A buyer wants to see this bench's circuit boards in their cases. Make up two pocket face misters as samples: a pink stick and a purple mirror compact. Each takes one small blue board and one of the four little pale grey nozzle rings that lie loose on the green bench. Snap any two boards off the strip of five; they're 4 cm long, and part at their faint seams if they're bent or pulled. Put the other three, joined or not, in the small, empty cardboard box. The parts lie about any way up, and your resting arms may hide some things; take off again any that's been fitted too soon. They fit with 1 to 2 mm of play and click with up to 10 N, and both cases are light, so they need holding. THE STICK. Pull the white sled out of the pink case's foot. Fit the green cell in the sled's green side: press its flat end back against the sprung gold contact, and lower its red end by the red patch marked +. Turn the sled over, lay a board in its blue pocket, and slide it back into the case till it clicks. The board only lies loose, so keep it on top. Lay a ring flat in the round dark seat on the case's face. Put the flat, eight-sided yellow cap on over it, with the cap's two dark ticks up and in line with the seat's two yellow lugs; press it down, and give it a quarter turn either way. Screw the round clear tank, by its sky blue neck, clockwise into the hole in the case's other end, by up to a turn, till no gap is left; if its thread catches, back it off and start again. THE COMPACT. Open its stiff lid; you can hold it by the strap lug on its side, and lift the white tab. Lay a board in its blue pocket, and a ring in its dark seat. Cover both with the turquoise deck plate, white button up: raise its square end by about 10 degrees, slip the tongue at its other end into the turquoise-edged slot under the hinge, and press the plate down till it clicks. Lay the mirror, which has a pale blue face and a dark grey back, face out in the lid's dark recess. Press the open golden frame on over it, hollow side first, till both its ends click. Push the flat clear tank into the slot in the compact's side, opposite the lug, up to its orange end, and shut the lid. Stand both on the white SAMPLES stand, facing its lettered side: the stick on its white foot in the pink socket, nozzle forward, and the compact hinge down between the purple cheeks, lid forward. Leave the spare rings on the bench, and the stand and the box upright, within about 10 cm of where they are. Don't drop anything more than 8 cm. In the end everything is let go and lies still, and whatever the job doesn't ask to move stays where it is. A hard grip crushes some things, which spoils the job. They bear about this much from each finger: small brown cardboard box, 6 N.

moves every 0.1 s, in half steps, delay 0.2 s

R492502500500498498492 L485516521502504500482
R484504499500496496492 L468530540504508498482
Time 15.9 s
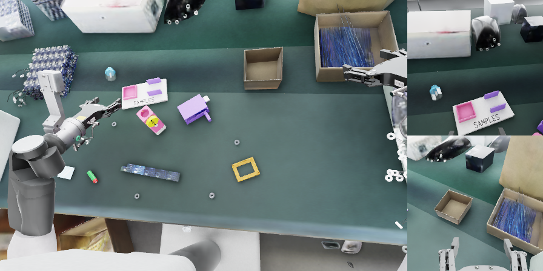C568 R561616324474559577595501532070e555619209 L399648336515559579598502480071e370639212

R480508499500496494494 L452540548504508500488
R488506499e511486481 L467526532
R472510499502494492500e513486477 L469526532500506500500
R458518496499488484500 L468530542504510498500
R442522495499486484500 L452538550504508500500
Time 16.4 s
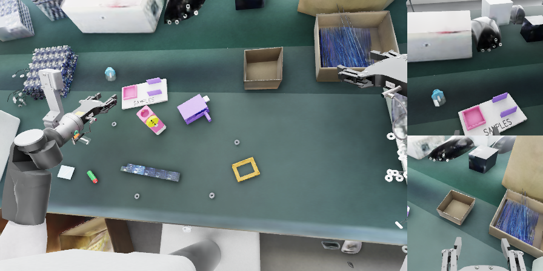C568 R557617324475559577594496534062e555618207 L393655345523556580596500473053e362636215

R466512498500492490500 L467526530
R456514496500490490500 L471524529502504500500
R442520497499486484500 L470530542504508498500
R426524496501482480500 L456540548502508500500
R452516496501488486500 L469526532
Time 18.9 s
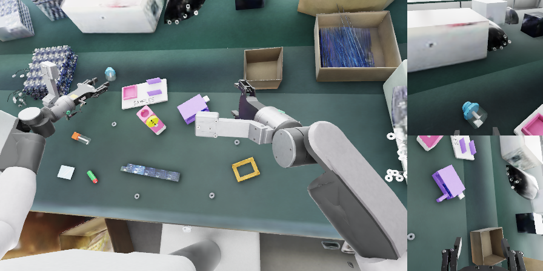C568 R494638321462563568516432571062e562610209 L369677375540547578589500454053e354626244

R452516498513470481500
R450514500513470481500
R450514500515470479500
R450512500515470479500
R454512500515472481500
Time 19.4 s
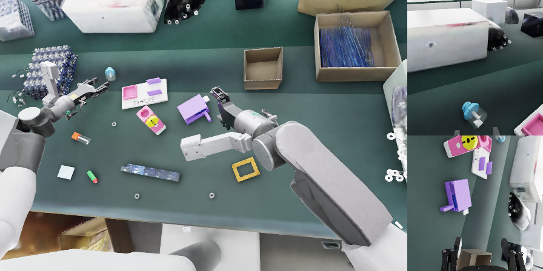C568 R481642320454561565483423562062e561610214 L369677375541547578589500454053e354626244

R458510500517474481500
R460510500519476479500
R460510500521476477500
R460510500521476477500
R462510498521476479500
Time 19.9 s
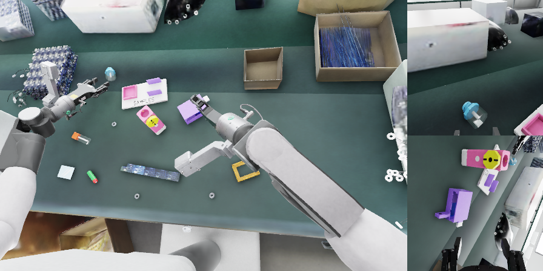C568 R470645320451561563455421541062e559613221 L369677375541547578589500454053e354626244

R462508498521478479500
R464510498519478477500
R462510498519476477500
R462510502521476477500
R462510500521476479500
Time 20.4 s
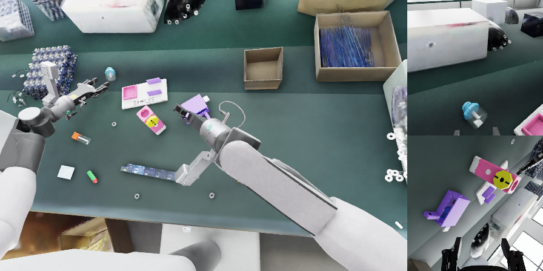C568 R460648319451559564430429512062e555615226 L369677375541547578589500454053e354626244

R462510498521476479500
R464512498521478477500
R462510500521478477500
R460510500519476477500
R462510500519476477500
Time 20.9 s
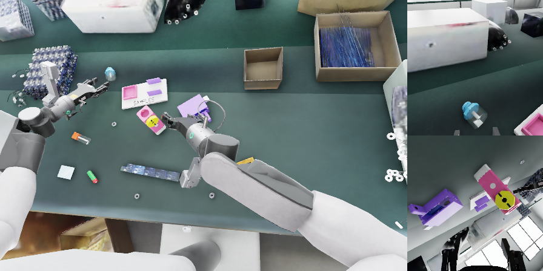C568 R451651319449557565418446483062e552617232 L369677375541547578589500454053e354626244

R462508500521476479500
R462510498521476477500
R464512498521478477500
R462510500521476477500
R466510500519478479500
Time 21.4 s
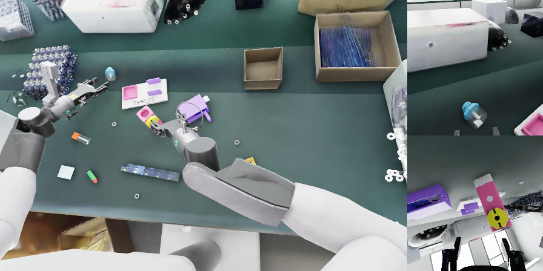C568 R443654319448555565415467459062e548618238 L369677375541547578589500454053e354626244

R470506501517482483500
R476508499511486485500
R488504501506492492500
R490502502506494494500
R490504502508492492500
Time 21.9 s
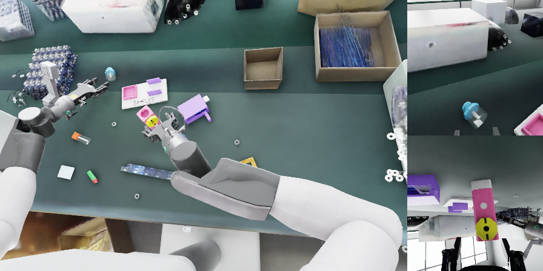C568 R436656318446555564419487443062e545618244 L369677375541547578589500454053e354626244

R486504499508492492500
R488502501508492492500
R490502500506494494500
R494502502506496494500
R492504500506494494500
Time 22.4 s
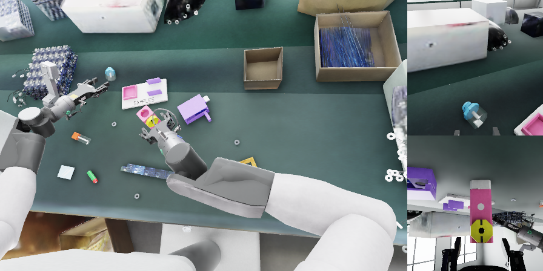C568 R433657318445554564423497437062e543617246 L369677375541547578589500454053e354626244

R494502502502496496500
hold
hold
hold
hold
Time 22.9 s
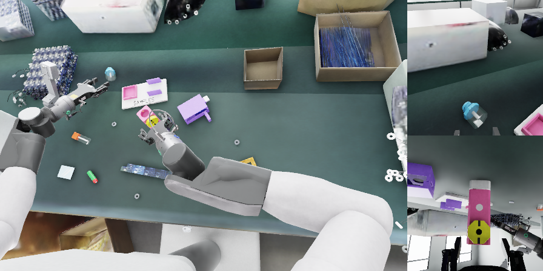C568 R431657318445555563424500434062e542617248 L369677375541547578589500454053e354626244

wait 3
R498504504 L500494498500498500500
R494510510 L502488496498496500500
R485518519 L504486496490488500500
R479524525 L504486498484480501500
R479524525 L512486499482474501500
R481520523502500502500 L516492499478472501500
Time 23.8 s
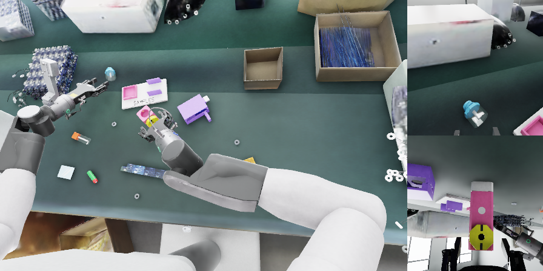C568 R430660321445555563424500435062e540618249 L369676374535552578592499460053e355627243

R487512515 L516492501488484501500
R490510508 L514488505488484501500
R490508510 L508496502480474503500
R490508508 L520488507480472501500
R492506506 L522488507478470499500
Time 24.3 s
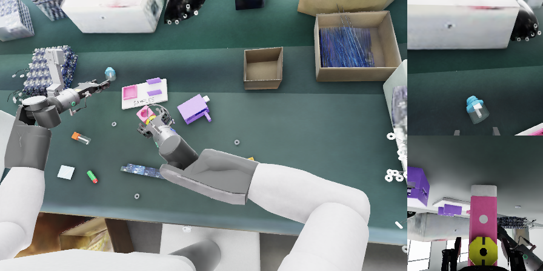C568 R427664326445554564424500435062e536619251 L371676373516566573598496481053e361630244

R496502502 L520486507478470499500
L520488507480474499500
L514492507488482499500
L512494505488482499500
L508498502482476501500
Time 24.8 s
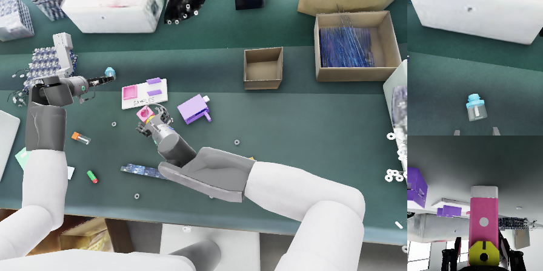C568 R426665327445554564424500435062e534619252 L375674374498580560600497508053e378630255

L514494503488484499500
L514494505492490498500e517484523
L502500500490488500500e511484521
L502498502494494502500
L504498502
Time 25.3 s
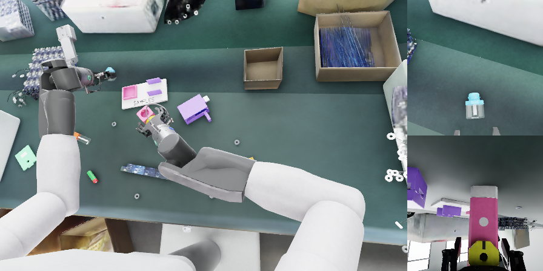C568 R425664327445554564424500435062e534619252 L376674374489586550598500522053e387628261

hold
hold
R500500498500500500467
R500500498500500500467
R498500498500500500478
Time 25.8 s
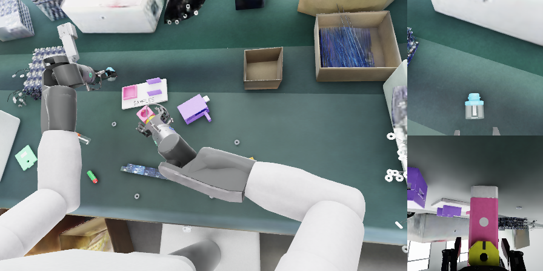C568 R426665327445554564424500435051e535619252 L377674375488586549597500523053e389626263

R500500500500500500488
R500500500500500500488
R500500500500500500488
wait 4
L498504504
L496506510
L497504514
L499500512
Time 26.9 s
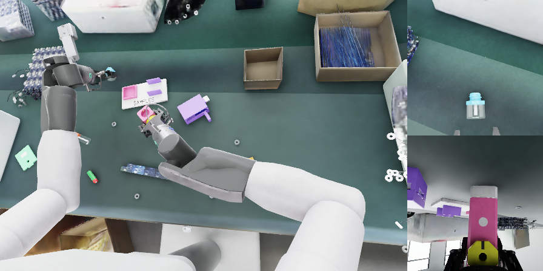C568 R425664327445554564424500435042e535619252 L376675375488587549597500524053e388626264

L499502512e480492507
L499504514e476490509
L493506514
L497506514
L499504514
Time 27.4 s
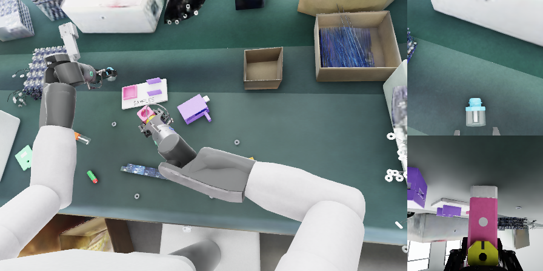C568 R425664327445554564424500435042e535619252 L375676378488587549597500524053e385624266

L497504514
L497504514
L497504512
L497504512e485488511
L497506512e483486511
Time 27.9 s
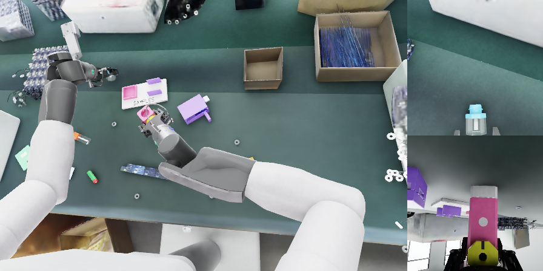C568 R425664327445554564424500435042e535619252 L375679381488587549597500524053e383621269

L493508512
L497508512
L499508512
L498504508
L498504506
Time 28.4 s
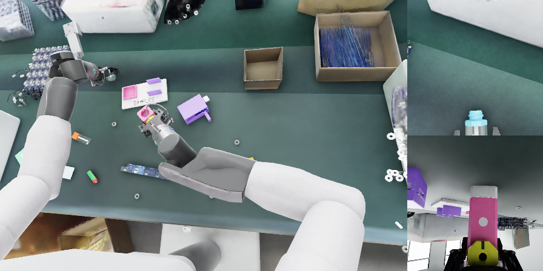C568 R425664327445554564424500435042e535619252 L374681383488587549597500524053e382618271

L498506508
L498504506
hold
L500496502
L500496502
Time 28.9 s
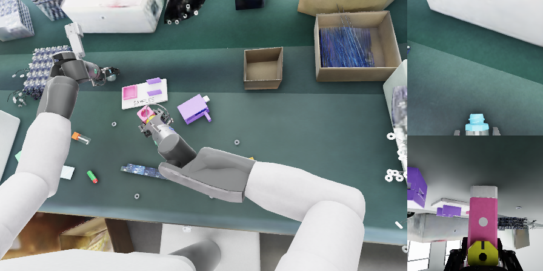C568 R425664327445554564424500435042e535619252 L374683384488587548597500524053e382616272

hold
hold
L502500500500500500469
L502500500500500500469
L500500500500500498480
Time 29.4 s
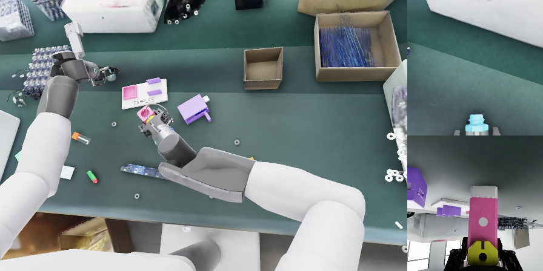C568 R425664327445554564424500435042e535619252 L374682384488586549597500524048e382616272

L502500500500500498488
L500500500500500500488
L500500500500500500488
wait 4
R500492500 L502492500
R500484500 L500484500
R508470500496502502490 L506468498502502500490
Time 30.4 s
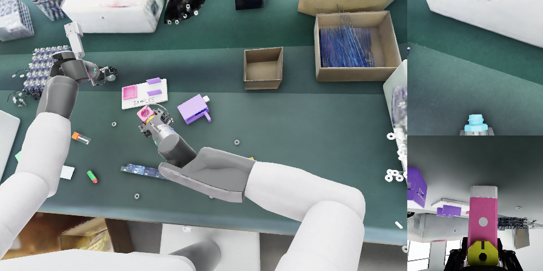C568 R425664326445554564424500435042e535619252 L374682384488587549597500523035e382617272

R516458501492504502490 L514458493502506500490
R536462500486510505490 L527450487504512500490
R550468498480514509490 L539448482506518502490
R536484498488510507490 L527470487506512502490
R540492496486510507490 L531474484506514502490e475516477
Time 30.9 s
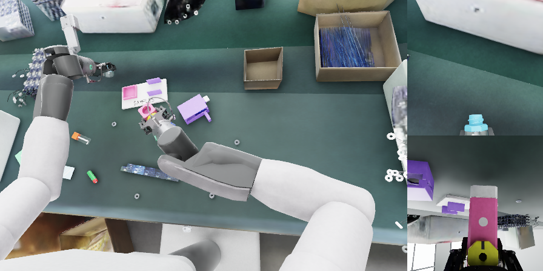C568 R430658325446558561421492439042e538617251 L378672382491586551599500517035e381620269

R554496489476514509490 L545470474504522502490e467516474
R552494497480512507490 L533470480504520506490
R552494497480512507490 L537472480506518504490
R560496491474514509490 L549466474506522502490
R552494497482512505490 L543474478506518502490
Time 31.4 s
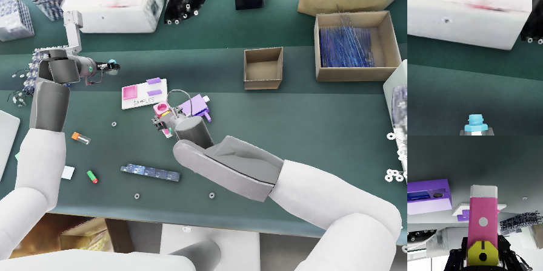C568 R443657323448566555416475451042e545615246 L389664377499583556600501500035e375624263

R552494497482512505490 L533472480506518504490
R556494491474514509490 L547468474506522504490
R552496497480514507490 L535470480506518504490
R552496499482514507490 L539474476504518502490e466488496
R558498493476516507490 L547474470504520502490e466486496
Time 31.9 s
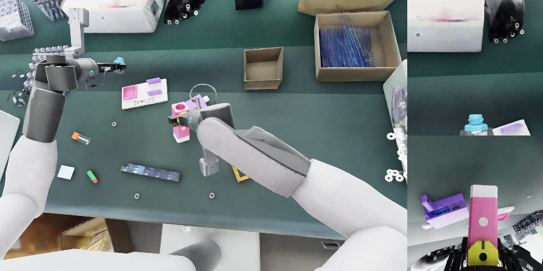C568 R455656321450572547414462466042e551612242 L400656372509580559599501484035e368624260

R552498499482514505490 L539474478506516504490
R542498500484514505490 L543482474504510500490
R540500494480518507490 L552490461500508498490
R540500498482518507490 L554494459500510498490e494502494
R534500500484518505490 L552498459500506498490
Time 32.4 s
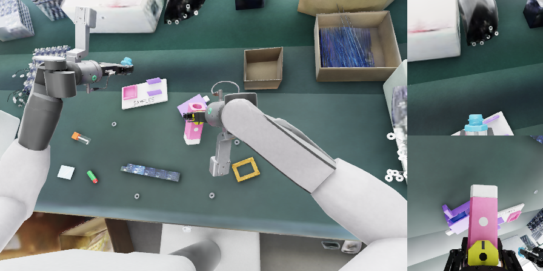C568 R466655319450577540413452484042e556608238 L411651365516578560596502472035e364623259

R532500500484520505490 L550502458498502496490
R530498499484520507490 L564506451496504492490e513514489
R520500501490512502490 L537502472e492496498
R520500501490512502490 L533502470500502500490
R520498499486516507490 L542500464500502498490
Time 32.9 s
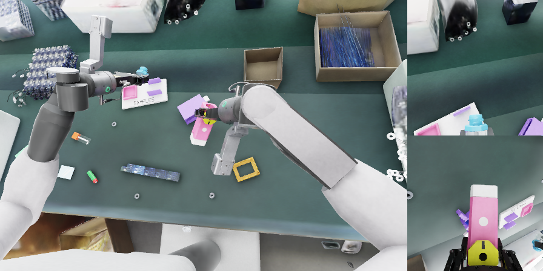C568 R474655319453580536415448505042e558606236 L425651354522579558595497468035e366626256

R528498501484520507490 L564504451496504492490e508506494
R520500499490512502490 L538504468e486490505
R520500499490512502490 L531508472500500498490
R524498497484518507490 L538512464498496498490
R530498501484520505490 L554520449496496494490
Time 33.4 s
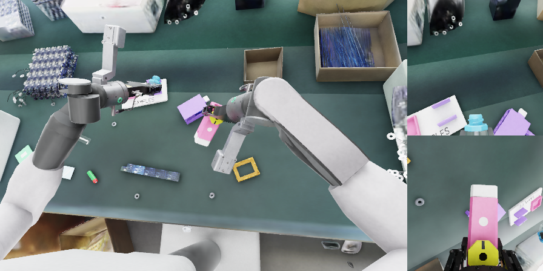C568 R479655318454582533419446521042e560605235 L434651346525579556594494467035e366627255

R530500501484520505490 L554526449494492492490e508508494
R528500499482520507490 L546536450494486492490e508508492
R530500499482520505490 L540538452494484494490
R530500499484520505490 L542544448492482492490
R528496499484520507490e514476497 L544546450492482490490
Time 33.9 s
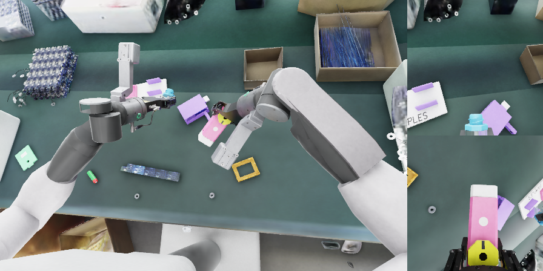C568 R485655317455585528427447543042e561603233 L445657335524580555596487477035e370630252

R528498499484520505490e514474497 L542548448492480490490
R522498503492512500490 L524534467494488496490
R520498501490512502490 L526536465494488496490
R524498497484518507490 L528542463494482494490
R530496501484520507490 L540552448490482492490
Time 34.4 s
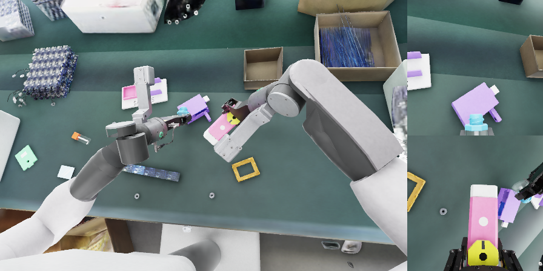C568 R491656315455586523437451561042e564599233 L454667325520581555598480495035e379636244

R534498500480524507490e512476497 L532554456492482492490
R540498498476528507490e512472497 L530556458494484494490
R546496500476530507490 L519548471496492498490e524512467
R544496500476530507490 L511534483496498498490e515508477
R544498498476530507490 L502520494
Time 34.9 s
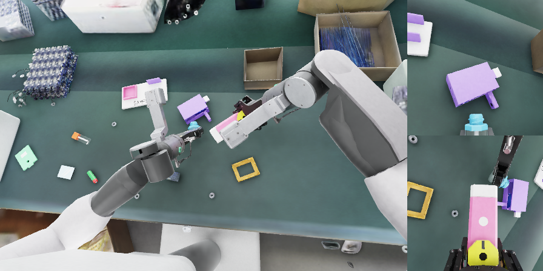C568 R499655314453587517454460579042e565596232 L461678316517583554596474509035e385640238

R542496498476530509490 L498510500
R544498498476530509490e508476498 L500504502
R544498498474530507490e508474500
R544496500476528505490
R534494502482524507490
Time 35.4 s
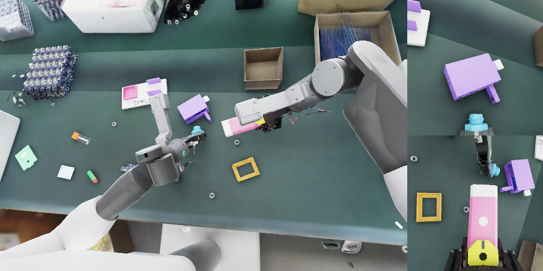C568 R508655312450586509480478595042e567593230 L462682314518584552596474510035e387641235

R528498499486520505490
R516498499492510502490
R512498499492508502490
R512498499492510504490e504480504
R512496501492510504490e506476504
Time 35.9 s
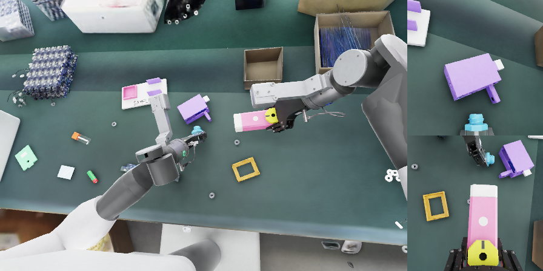C568 R516655312448585506496491600042e567590230 L462682314517583552596474510035e387641235

R518496503494508500490
R512494503494508502490
R510496500494508502490
R512498499494510502490
R508498502496506502490
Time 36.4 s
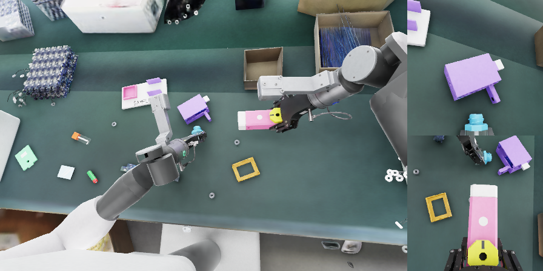C568 R518655311447584504504498600042e568588231 L462682314517583552596474510035e387641235

R504500502e502490504
Re502490504
R502496502
R502494504
R500496502
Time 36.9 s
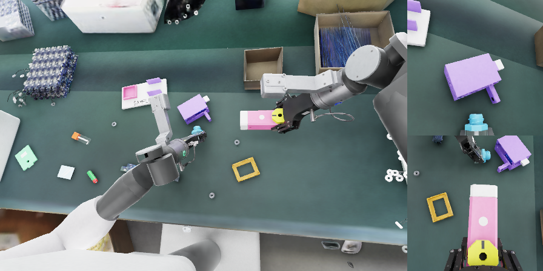C568 R519655311446584503507500600042e568586231 L462682314517583552596474510035e387641235

hold
hold
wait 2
L500500500500500500515
L500500500500500500515
L500500500500500500512
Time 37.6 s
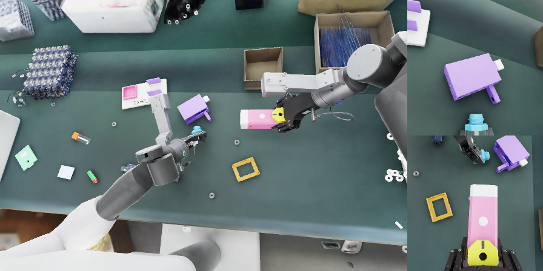C568 R519655311446584504507500600042e568586231 L462682314517583552596474510036e387641235

hold
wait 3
L498500498
L498498498
L496488490
L493480482
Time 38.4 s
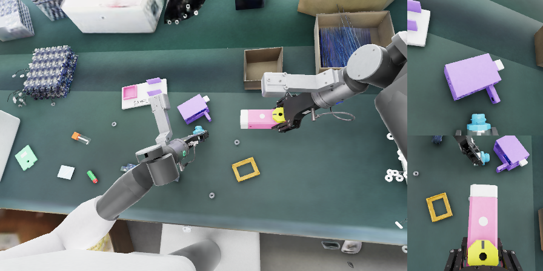C568 R519655311446584504507500600042e568586231 L462682314517583552596474510048e387641235

L481472475498510502500
L470470469498516502500
L451472474500524504500
L441478473498530506500e431492475
L431482477500532508500e425486478
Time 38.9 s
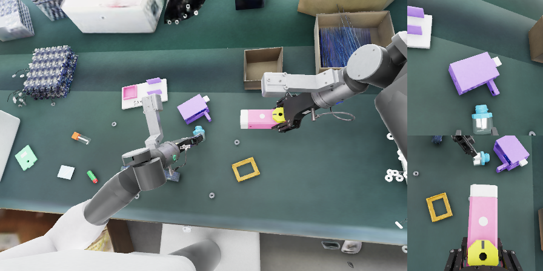C568 R519655311446584504507500600042e568586231 L456675308522584549597475499048e379639233

L435486475500536508500
L433492481500536510500
L437492485501536512500
L441494487503536514500
L443496491503534514500
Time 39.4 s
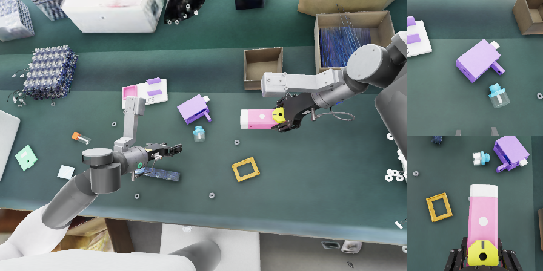C568 R519655311446584504507500600042e568586231 L441672302530586540593482468048e359633231

L443498491503536516500e415428530
L443498491503536516500e416416536
L441498491503536516500
L443498489503536516500
L443500487503536516500
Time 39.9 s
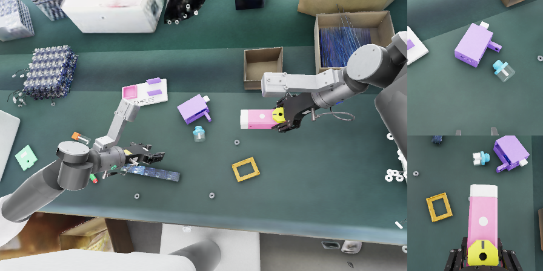C568 R519655311446584504507500600042e568586231 L429671300532589533581492442048e342619236

L445500487501536516500e447406519
L443500487501536516500e451404520
L440498493503536516500
L443500487503536514500
L445498487503536514500
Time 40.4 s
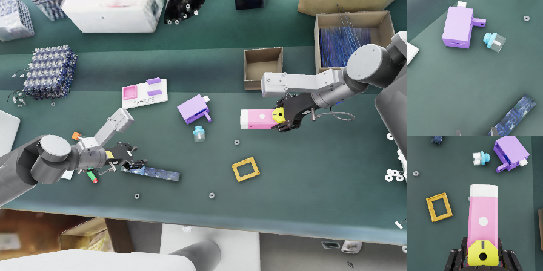C568 R519655311446584504507500600042e568586231 L417671297530592524557502418049e329599239

L445500485501536514500
L445498487501534514500
L445500487501534516500
L445500489501534514500
L445500489501534514500
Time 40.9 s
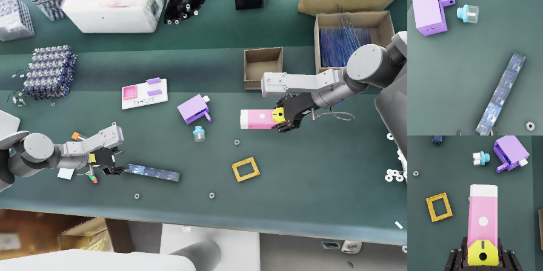C568 R519655311446584504507500600042e568586231 L403671293526595516525509404049e324585237

L443500489501534514500
L447500487501534514500
L447502489501534514500
L451504488501534514500
L451506490501532516500
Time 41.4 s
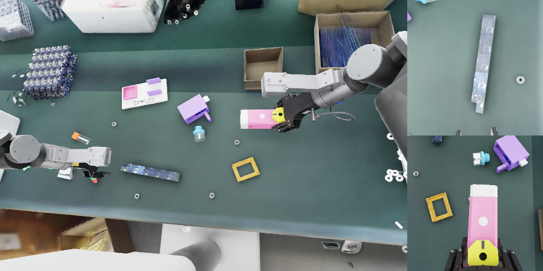C568 R519655311446584504507500600042e568586231 L391670291518598510491512401049e321578232

L455508490501532516500
L458508492501534516500
L458508492499534516500
L458508492499532516500
L462508494501530514500
